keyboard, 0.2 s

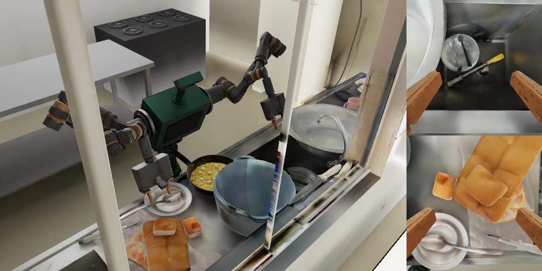R -163 961 996, 23 94 -26, -74 0 -67, 72. L 391 978 1525, 33 87 -36, -73 0 -68, 63. Base. Head 0 50. Camera 1188, 0 56 83, 100 0 0

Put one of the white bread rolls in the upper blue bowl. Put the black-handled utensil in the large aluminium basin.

R> d15 f9 w8 k1 e3 j1 x1 L> d2 f24 s5 k1 q3 l2 x28
